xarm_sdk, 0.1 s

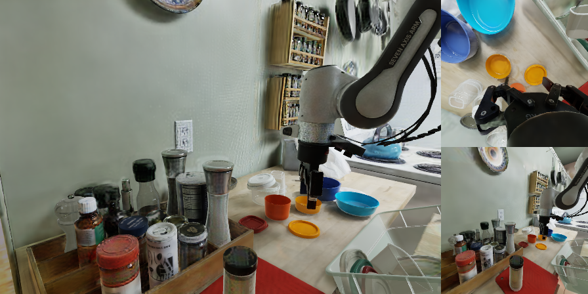R 369 194 62, 2 0 -100, -65 76 -2, 87. Camera 79 774 332, 73 -66 -20, -67 -74 1
arm.set_servo_cartesian([368.6, 194.0, 61.6, -178.9, 0.9, -139.4])
arm.set_gripper_position(850)

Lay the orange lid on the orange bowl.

arm.set_servo_cartesian([353.7, 217.3, 56.6, -179.9, 0.2, -140.4])
